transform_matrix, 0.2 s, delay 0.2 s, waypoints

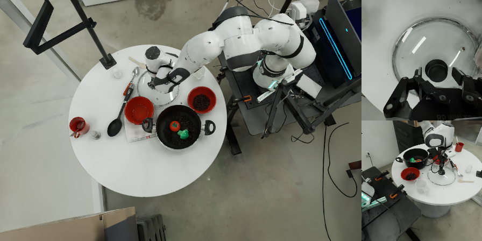R 559 -169 63, -1 0 -100, 86 50 -1, 70. Camera 626 450 1430, -8 -26 -96, -95 31 0
matrix: -0.504 0.864 -0.013 0.559 0.864 0.504 -0.002 -0.169 0.005 -0.012 -1.000 0.063; gripper: 0.070

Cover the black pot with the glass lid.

matrix: -0.500 0.866 -0.003 0.568 0.866 0.500 -0.003 -0.176 -0.001 -0.004 -1.000 0.048
